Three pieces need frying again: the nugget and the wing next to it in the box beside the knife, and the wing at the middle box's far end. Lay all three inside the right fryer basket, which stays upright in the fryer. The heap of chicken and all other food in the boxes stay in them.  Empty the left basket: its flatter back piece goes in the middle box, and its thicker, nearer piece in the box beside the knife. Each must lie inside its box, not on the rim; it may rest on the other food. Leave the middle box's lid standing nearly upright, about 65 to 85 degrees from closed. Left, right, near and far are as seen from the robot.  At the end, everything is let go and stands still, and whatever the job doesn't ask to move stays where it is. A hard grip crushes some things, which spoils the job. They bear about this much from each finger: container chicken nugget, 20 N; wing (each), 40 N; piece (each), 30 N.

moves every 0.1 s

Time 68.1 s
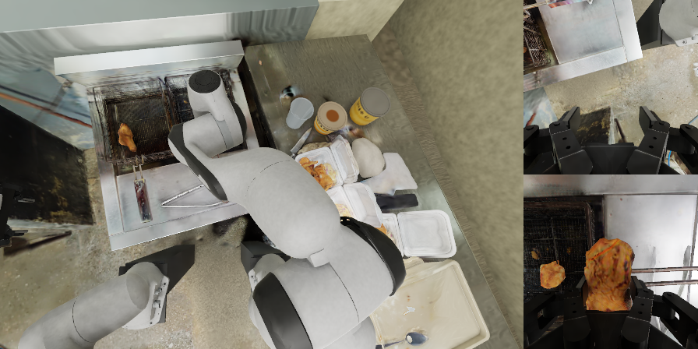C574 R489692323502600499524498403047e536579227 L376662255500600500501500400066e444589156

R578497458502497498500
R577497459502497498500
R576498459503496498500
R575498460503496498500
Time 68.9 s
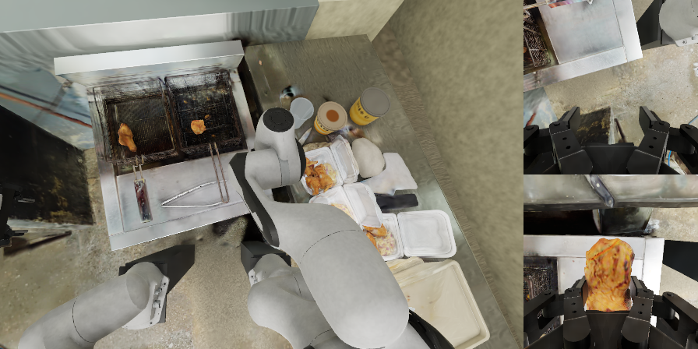C574 R533692303506600498530496405047e547575200 L376662255500600500501500400066e444589156

R575501462503495496500
R574502462503495496500
R573503463503495497500
R573503463503495497500
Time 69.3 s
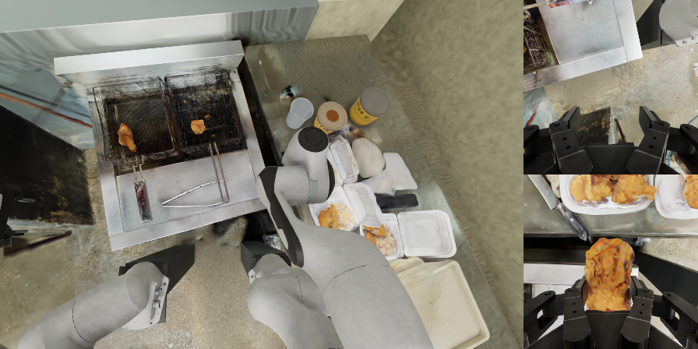C574 R555693293509600498533495406047e549576189 L376662255500600500501500400066e444589156

R572503463503495497500
R572505464503495496500
R571507465503495496500
R569515467502495496500
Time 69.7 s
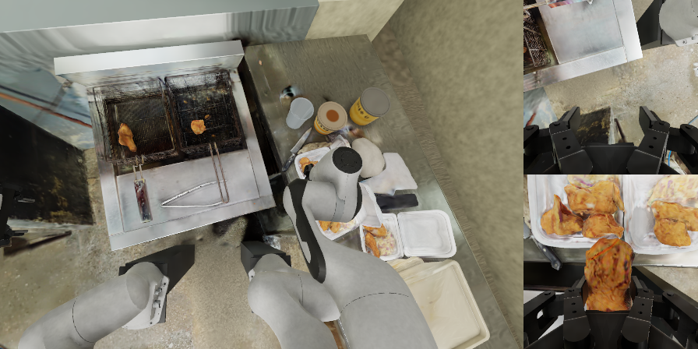C574 R578695283512599499536495407047e548578181 L376662255500600500501500400066e444589156

R567522470502495496500
R561536476501496497500
R556548482501497498500
R549561489
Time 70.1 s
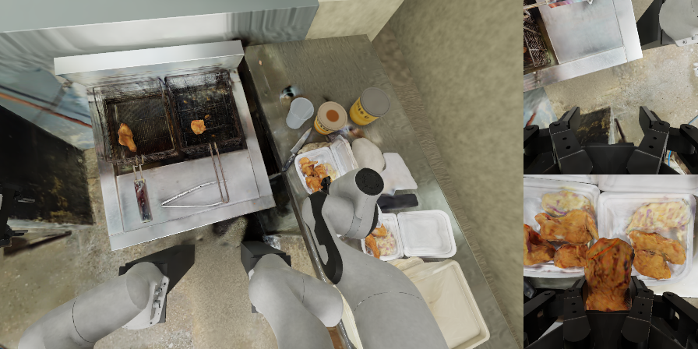C574 R596703276514599502539497408047e548577185 L376662255500600500501500400066e444589156

R545571493
R535569497
R527564498497499499500
R520550501497499499500
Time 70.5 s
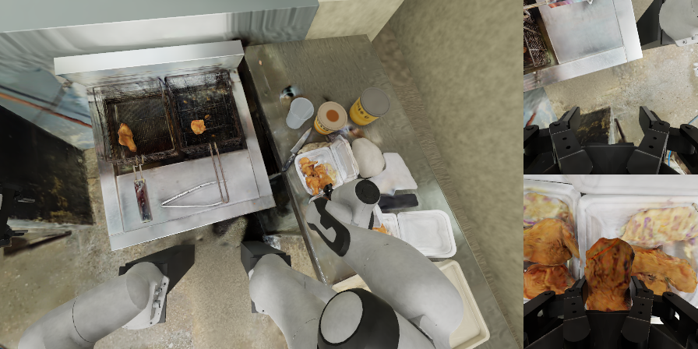C574 R604720274513599502538497408047e556575206 L376662255500600500501500400066e444589156

R516537503498498498500
R512524504
R510516504
R508509503500500499511
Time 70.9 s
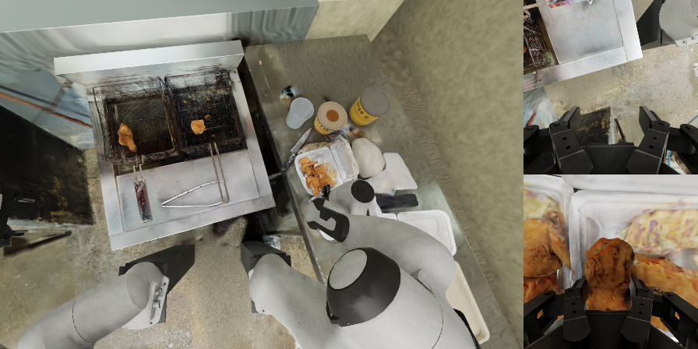C574 R607728275514599501540495409048e560577217 L376662255500600500501500400066e444589156

R506505502500501499511
R505504501500501499508
R503504500
R503504500
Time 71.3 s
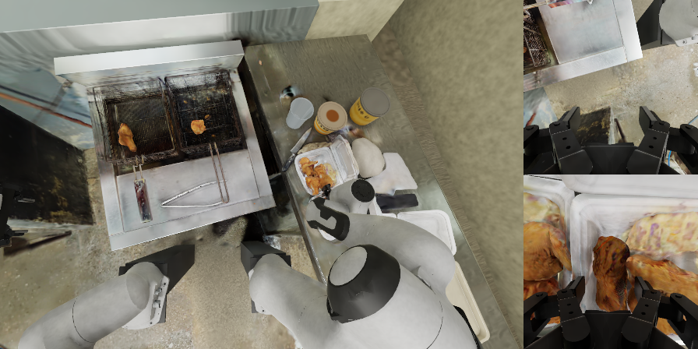C574 R607728275514599501540495409058e561577218 L376662255500600500501500400066e444589156

R503504500
R503504500
R502504500
R501503500
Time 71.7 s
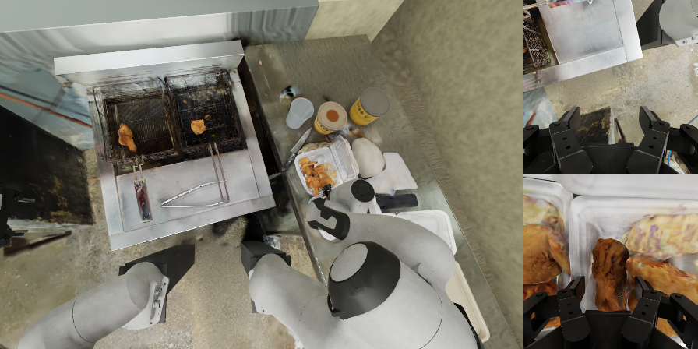C574 R608728275515599501540495408058e561577219 L376662255500600500501500400066e444589156

R500502499
hold
hold
hold
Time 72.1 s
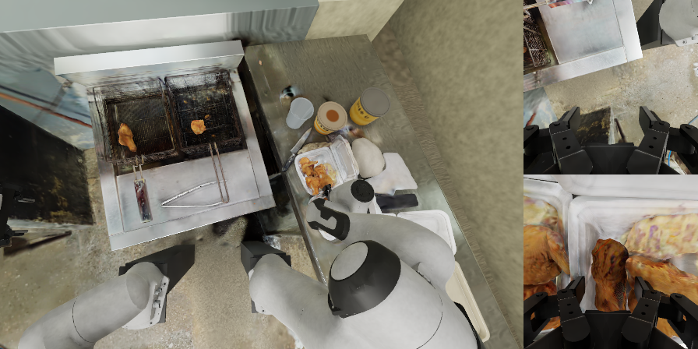C574 R608729275515599501539495408058e561577219 L376662255500600500501500400066e444589156

hold
R497491500
R496481500
R488471500500500500527
R479461500500500500527
R462453502501499500524
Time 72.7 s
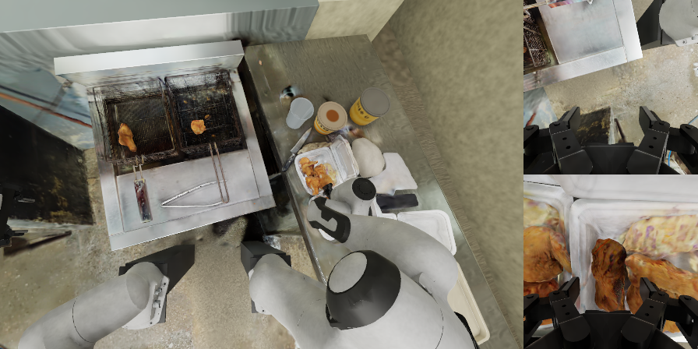C574 R607725275515599499539493408074e559576214 L376662255500600500501500400066e444589156

R446448501501499501515
R443452499502499501507
R446457497
R457467495
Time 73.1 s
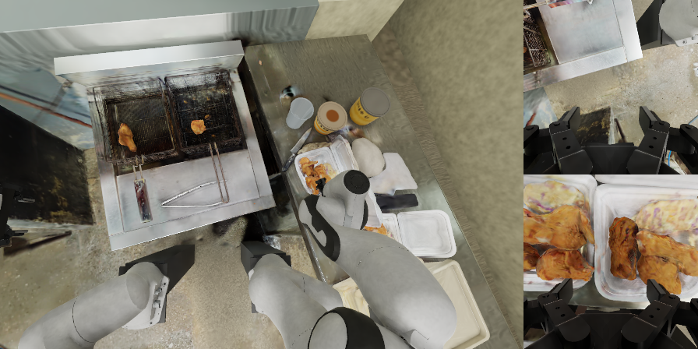C574 R595714277516599500540493409085e552575199 L376662255500600500501500400066e444589156

R466475493
R475482493
R479486493
R483490494
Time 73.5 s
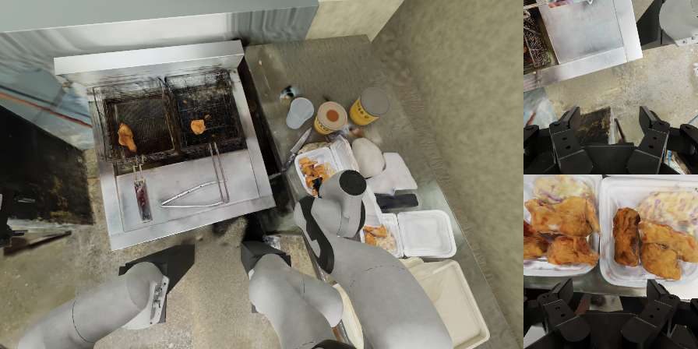C574 R591710277516599501540494409085e549576191 L376662255500600500501500400066e444589156

R486492495
R487493496
R488493496
R488493496
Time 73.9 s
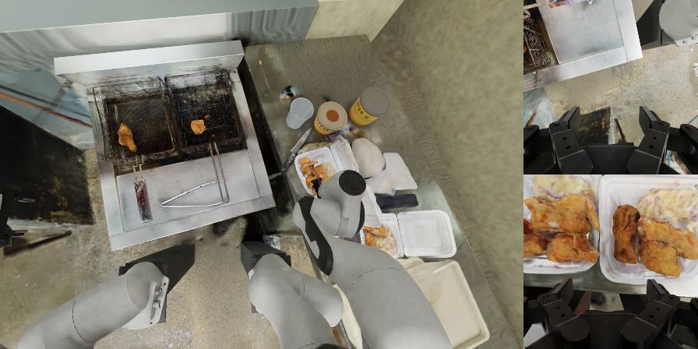C574 R590710276516599500539494408085e548576190 L376662255500600500501500400066e444589156

R489493497
R493493498
R497495499
R499497499
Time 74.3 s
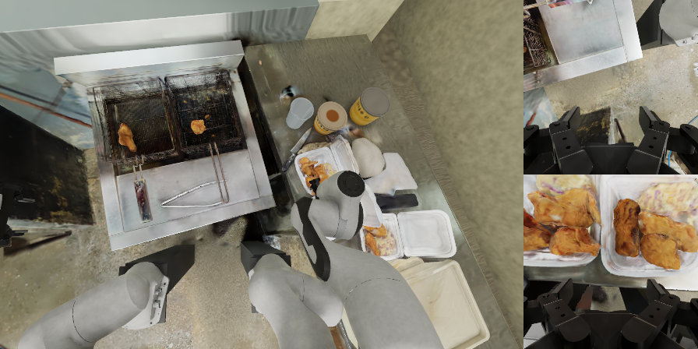C574 R587708276515599501539495408085e547577186 L376662255500600500501500400066e444589156

hold
hold
R502502501
R502502501
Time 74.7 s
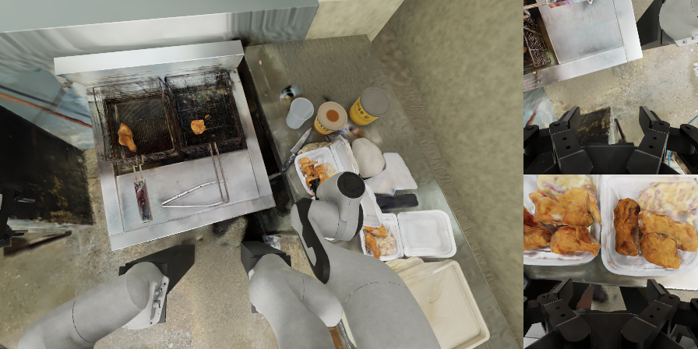C574 R587708275515599501540495408085e547577185 L376662255500600500501500400066e444589156

R502502501
R502502501
R502502501
R502502501
R502502501
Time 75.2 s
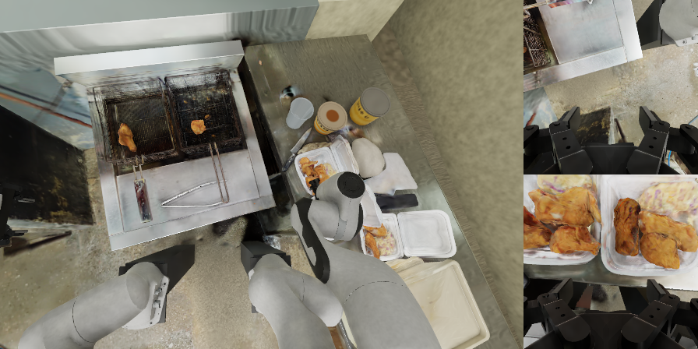C574 R587708275515599501540495408085e547577185 L376662255500600500501500400066e444589156

R502501501
R503500502e501499504
R503499504500498500500e501499505
R504498505499496500500e501499506
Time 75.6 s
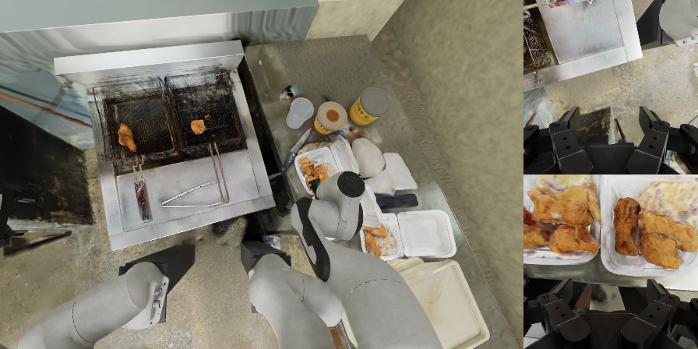C574 R587708275514599501541495409085e547577186 L376662255500600500501500400066e444589156

R505498506499493500500e501498508
R505498507498490500500e501498510
R505499508497487500500e501498512
R506498510497484500500e501497514
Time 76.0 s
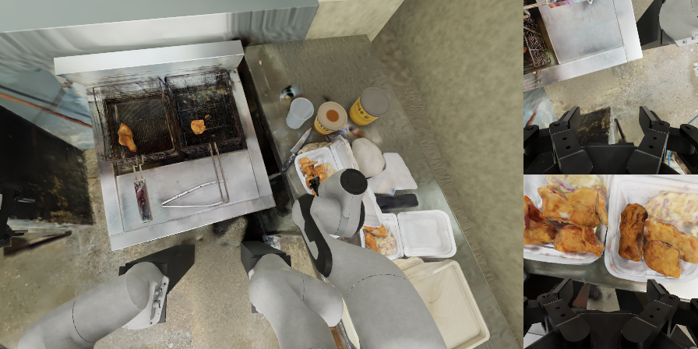C574 R588708277514599501550494414085e547576188 L376662255500600500501500400066e444589156

R506498512496481500500e501497517
R507498513496479500500e501497519
R508499514495477500500e502497520
R508499515495475500500e503497522
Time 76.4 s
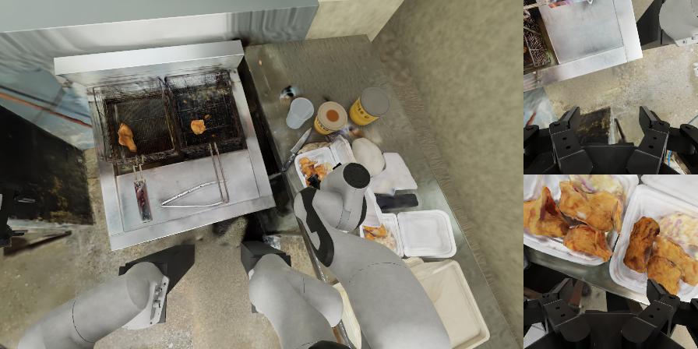C574 R589707281513599501568491427085e548575193 L376662255500600500501500400066e444589156

R508499517495473501500e503497523
R507500518495472501500e503498524
R507500519495471501500e504498525
R506501520495470501500e504499526
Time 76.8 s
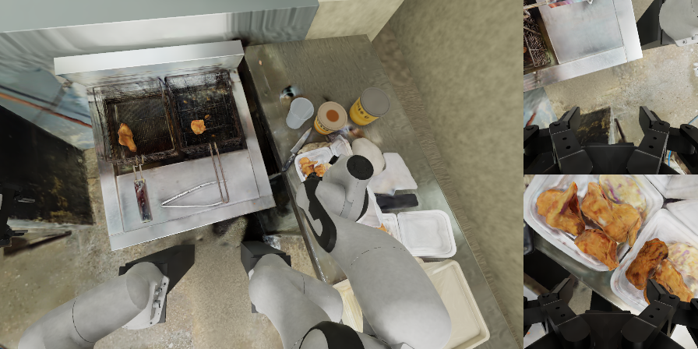C574 R591707286512599500586490450085e549575199 L376662255500600500501500400066e444589156

R506501521495469502500e504499526
R505502521495468502500e505500527
R505502522495468502500e505500527
R504503522496468502500e506501526
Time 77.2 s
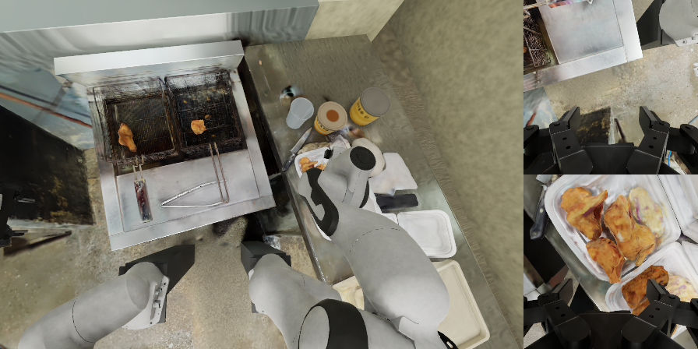C574 R592707293509600500598491482085e550575206 L376662255500600500501500400066e444589156

R503503522496468503500e506501526
R503503522496469503500e506502525
R502503522496470503500e506502525
R502503521497471503500e506503523
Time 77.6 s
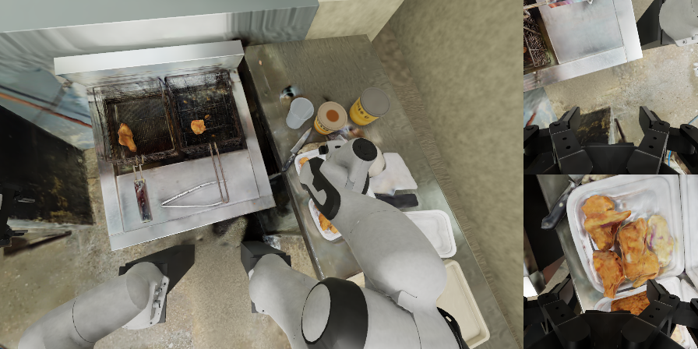C574 R592708299506600501599494514085e552575212 L376662255500600500501500400066e444589156

R501504520497471503500e506503522
R500504519498473503500e506503520
R500504518498474503500e505503519
R499503517498476502500e505503517
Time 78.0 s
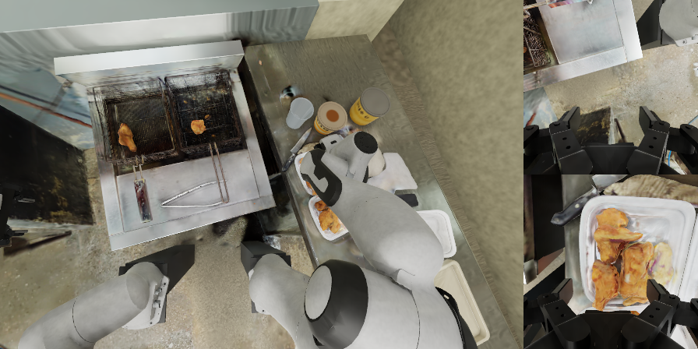C574 R592710305503600501591497541085e554576218 L376662255500600500501500400066e444589156

R499502515498479502500e504503516
R499502514498481502500e504503514
R499501512499484502500e504503511
R500501510499487502500e503502509
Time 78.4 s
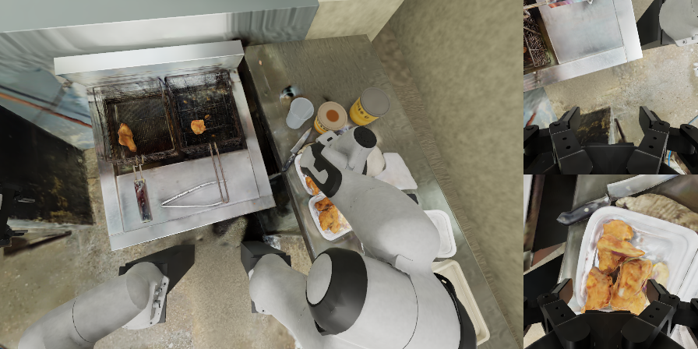C574 R591711309501600501582498558085e555577222 L376662255500600500501500400066e444589156

R500500507499490502500e503502507
R500499505499493501500e502501504
R500498503499496501500e501501502
R500498501
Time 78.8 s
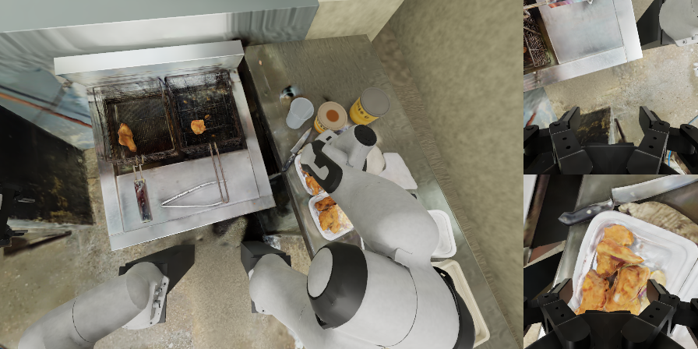C574 R591712310500600501577499563085e555577224 L376662255500600500501500400066e444589156

R500497500
R501497499
R501497499
R501497500
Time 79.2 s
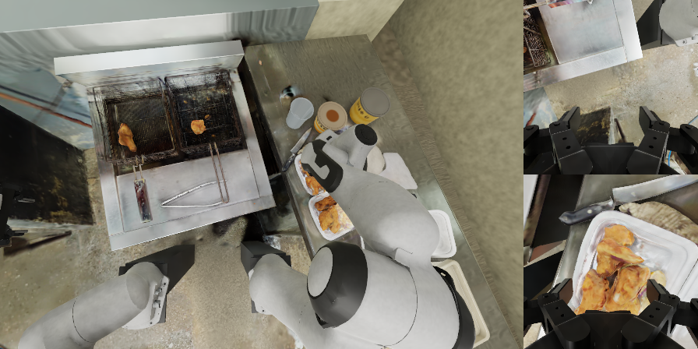C574 R591711310500600500577500564085e555578224 L376662255500600500501500400066e444589156

R500498500
hold
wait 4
R502507508
R504515517
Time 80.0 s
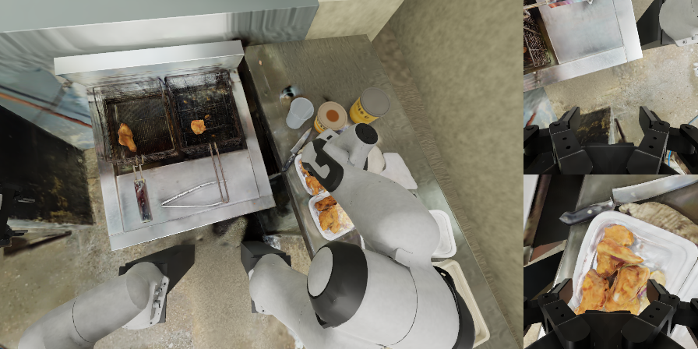C574 R591711311500600500577500564085e556578225 L376662255500600500501500400066e444589156

R504524521500501500500
R505531522
R504536517
R503538512
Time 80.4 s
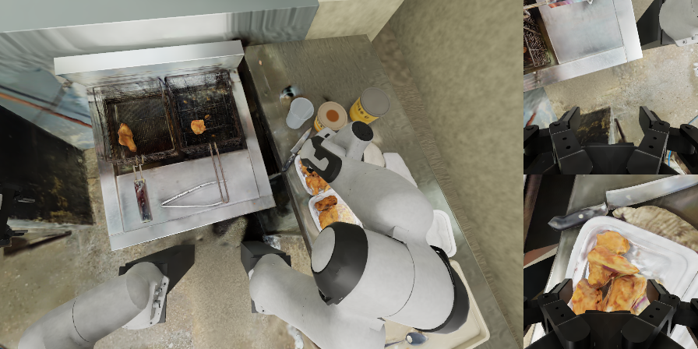C574 R592718314499600499577501564085e558580232 L376662255500600500501500400066e444589156

R502536509
R501534507
R500528506
R499523506
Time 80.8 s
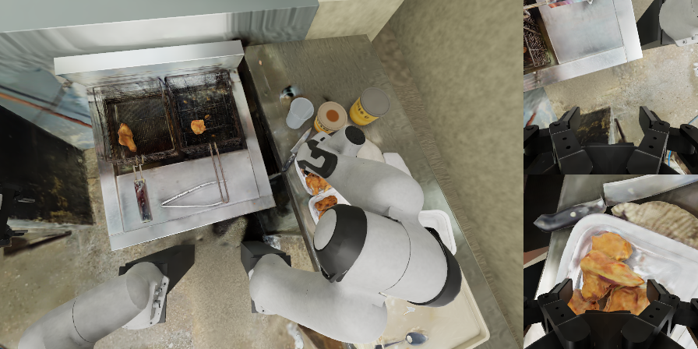C574 R592727315499600498577502564085e561584238 L376662255500600500501500400066e444589156

R499517506
R500512506502501498500
R500507506502502498500
R500505506502502498500
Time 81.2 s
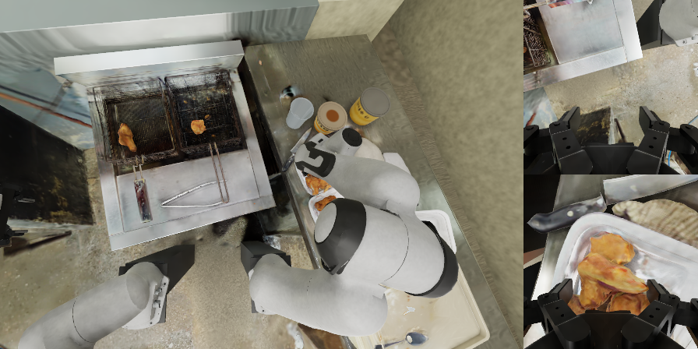C574 R591730315499600498577502564085e562585241 L376662255500600500501500400066e444589156

R500503506502502498500
R500503506502502498500
R500503505502502498500
R500503505
R499503504
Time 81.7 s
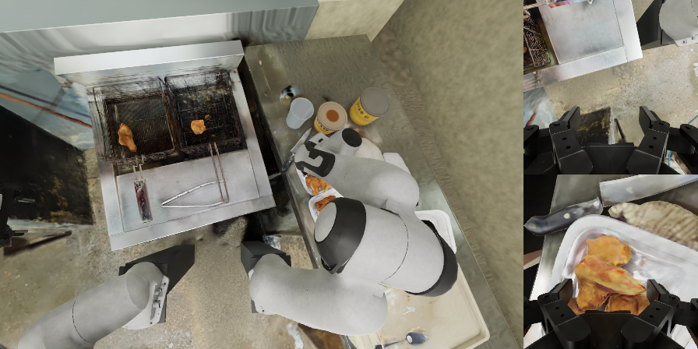C574 R591730316500600500578501563085e562585241 L376662255500600500501500400066e444589156

R499503502
hold
hold
R503499498
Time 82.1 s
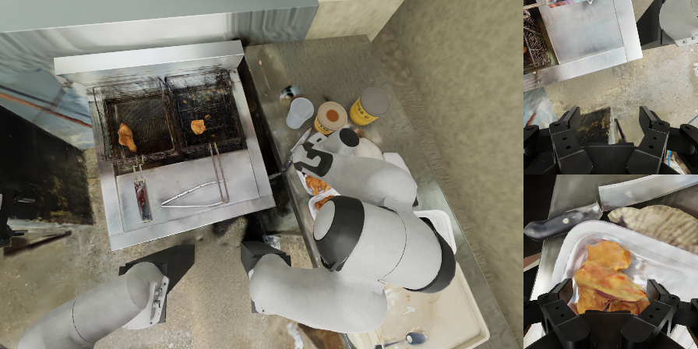C574 R591731316500600500578500563085e562586242 L376662255500600500501500400066e444589156

R503499498
R502499499
hold
hold
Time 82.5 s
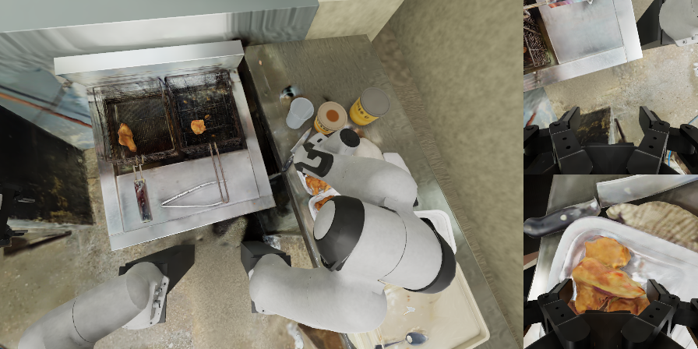C574 R592731316501600500578499563085e562586242 L376662255500600500501500400066e444589156

hold
R499499500500499501467
R500499499500500501467
R500499499500500501471
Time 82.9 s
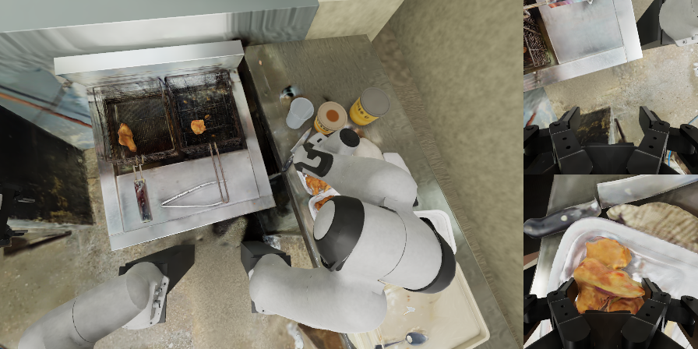C574 R591731316501600500578499563070e562586242 L376662255500600500501500400066e444589156

R500499499500500501480
R500500499500500501484
R500500499500500501484
R500500499500500501484
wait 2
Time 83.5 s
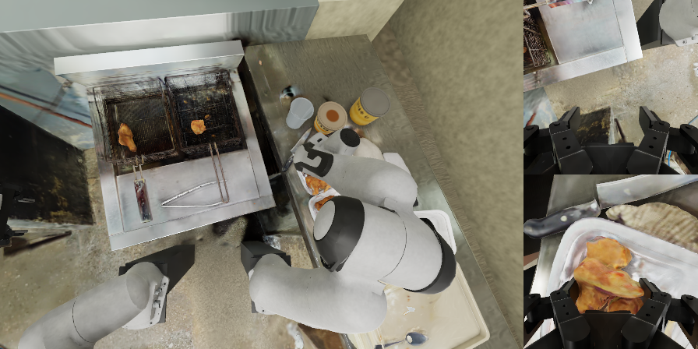C574 R591731316501600500578499562068e562585242 L376662255500600500501500400066e444589156

hold
hold
R499491499
R499483499
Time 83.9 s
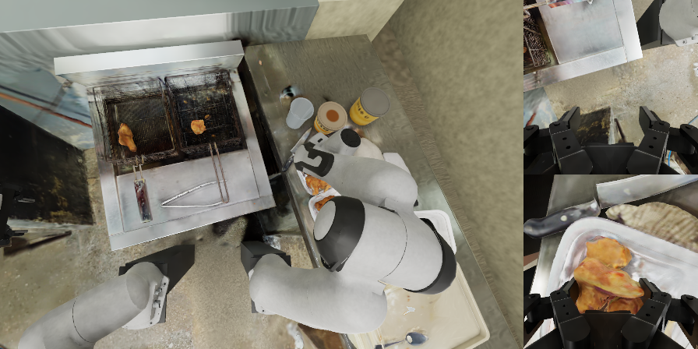C574 R592731316500600500578500563068e562585241 L376662255500600500501500400066e444589156

R497472499
R496462499
R495454499
R494449498
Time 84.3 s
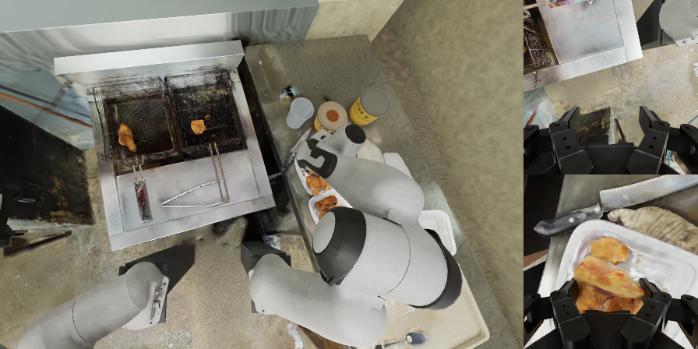C574 R591725316500600500578500563068e560583237 L376662255500600500501500400066e444589156

R493455497
R493464497
R494475496
R495484496
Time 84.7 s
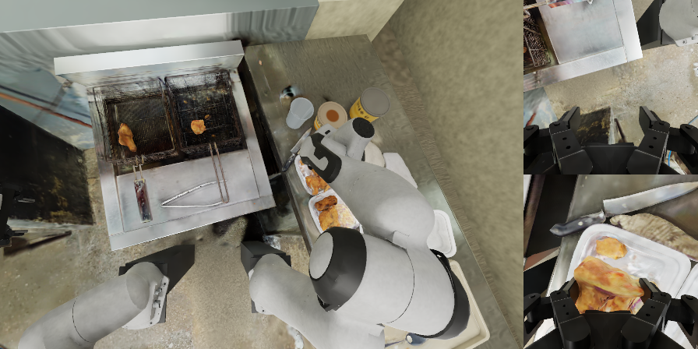C574 R591713316500600501577500563068e557579229 L376662255500600500501500400066e444589156

R495491496
R496494496
R496496496
R496496496
R496496497
R496495497
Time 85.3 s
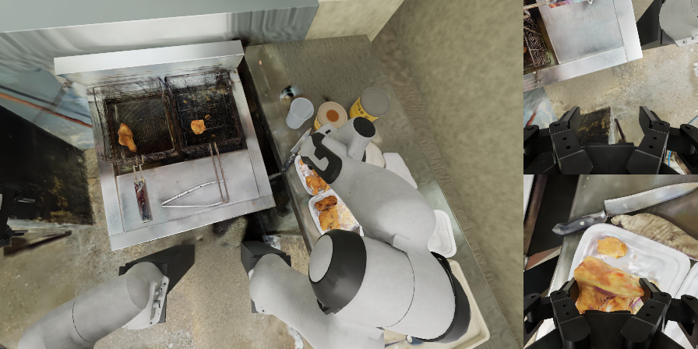C574 R590712316500600500577500563068e557579228 L376662255500600500501500400066e444589156

R496495497
R497496498
R498497498
R498499499
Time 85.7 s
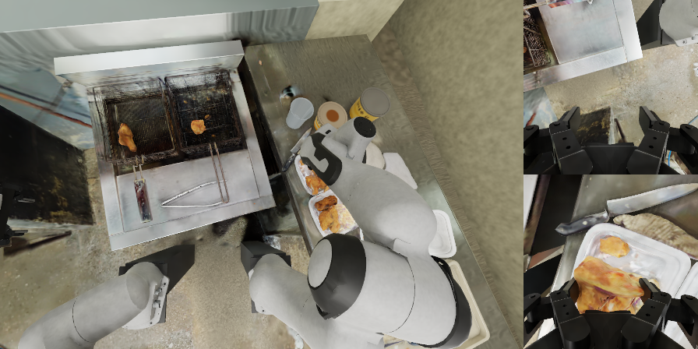C574 R590711315500600500577500563068e556578227 L376662255500600500501500400066e444589156

hold
hold
hold
hold
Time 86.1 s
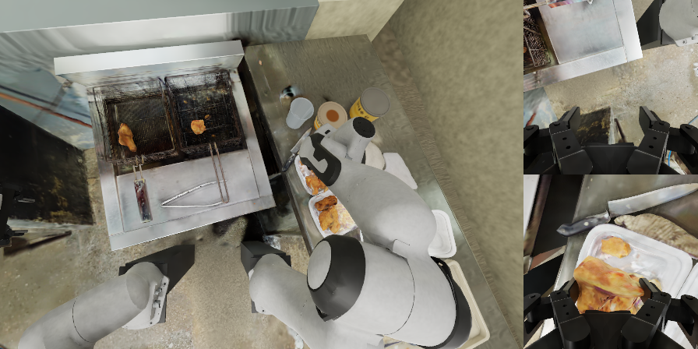C574 R589711315500600500578500563068e556578226 L376662255500600500501500400066e444589156

R502501501
R502501501
R502501501
R502501501
R502501501
R496489502500496499490
R489476503501493499490
R475462512501487500490
R462451520502483500490
